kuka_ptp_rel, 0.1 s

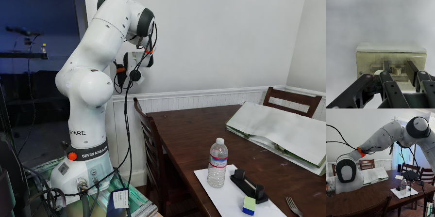R joints 0 32 45 -105 149 143 -88, 578 571 374, 50 86 -1, 0 1 100, 31. Camera -198 -549 497, 68 67 -30, 70 -71 0

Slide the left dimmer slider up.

PTP_REL {A1 -0.01, A2 0.02, A3 0.01, A4 0.01, A5 -0.05, A6 -0.01, A7 0.06}
GRIP(28.5)
